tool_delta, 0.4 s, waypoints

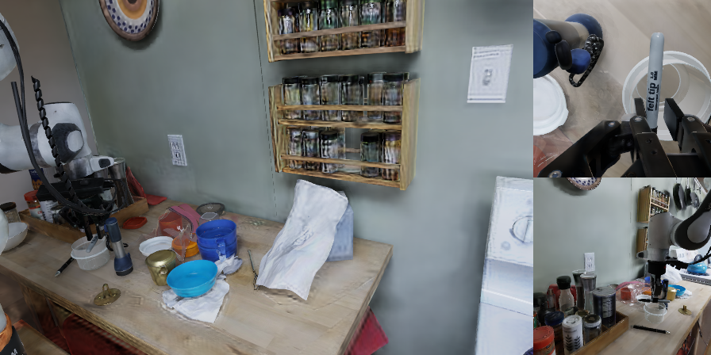R -496 429 841, 0 100 0, -99 0 -13, 24. Camera 516, -3 34 94, 100 9 0

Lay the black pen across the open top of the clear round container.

R483519457501500506501
